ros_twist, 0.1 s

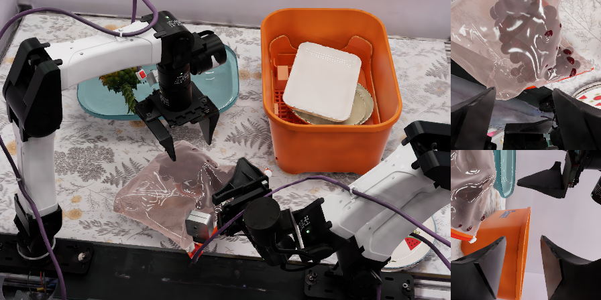R 112 -68 179, 80 59 -11, 8 7 99, 45. L 183 38 164, 3 0 -100, 63 -78 2, 70. Camera -694 -139 1145, 66 8 -74, 12 -99 0

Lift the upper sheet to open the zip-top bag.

right_twist: {linear: {x: 0.000, y: 0.000, z: 0.000}, angular: {x: 0.00, y: 0.00, z: 0.00}}
right_gripper: {position: 0.045}
left_twist: {linear: {x: -0.019, y: -0.030, z: -0.054}, angular: {x: 0.02, y: 0.02, z: -0.03}}
left_gripper: {position: 0.070}
